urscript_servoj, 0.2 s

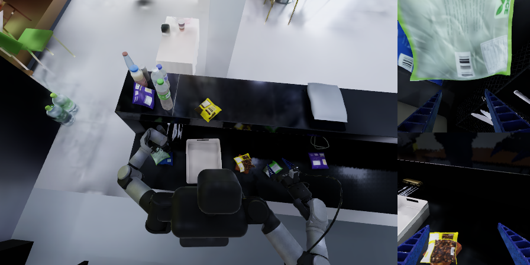R joints 76 -51 -51 -124 11 -42 -9, 237 -424 302, 90 35 -28, 35 -94 -3, 103. L joints -44 57 -34 -90 68 87 -64, 407 275 64, 2 -4 -100, 85 53 0, 69. Camera 54 54 1281, 36 -2 -93, -1 -100 1
servoj([1.3261, -0.8865, -0.8838, -2.1611, 0.1916, -0.7309, -0.1564]) # right
rq_move(0) # right
servoj([-0.7666, 0.9892, -0.5853, -1.5672, 1.1790, 1.5166, -1.1230]) # left
rq_move(85) # left

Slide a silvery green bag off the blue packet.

servoj([-0.7491, 0.9799, -0.5936, -1.5516, 1.1656, 1.4898, -1.1100]) # left
rq_move(81) # left
